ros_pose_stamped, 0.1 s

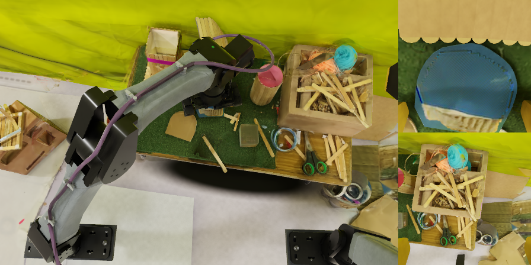R 276 -358 306, 48 1 -88, -2 -100 -2, 93. L 349 -21 12, 5 1 -100, 23 -97 0, 93. Camera 61 -14 710, 29 3 -96, 2 -100 -2
right_pose: {position: {x: 0.2762, y: -0.3582, z: 0.3057}, orientation: {x: -0.969, y: 0.014, z: -0.248, w: 0.008}}
right_gripper: {position: 0.0930}
left_pose: {position: {x: 0.3491, y: -0.0215, z: 0.0124}, orientation: {x: -0.993, y: -0.117, z: -0.025, w: 0.003}}
left_gripper: {position: 0.0930}

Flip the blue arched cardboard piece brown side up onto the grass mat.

left_pose: {position: {x: 0.3481, y: -0.0207, z: 0.0085}, orientation: {x: -0.993, y: -0.115, z: -0.027, w: 0.002}}
left_gripper: {position: 0.0897}
